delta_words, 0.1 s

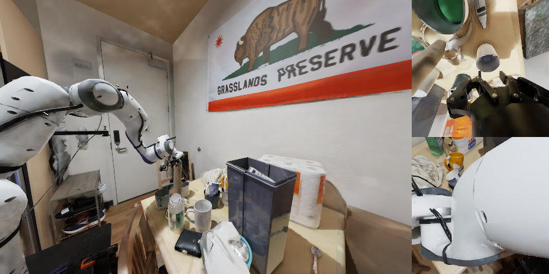R -156 406 794, 40 91 7, -15 -1 99, 55. Camera 530, 0 12 99, 100 0 0

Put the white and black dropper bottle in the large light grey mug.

R left 28 up 5 near 9 tipnear 8 ccw 3 tipleft 10 open 1
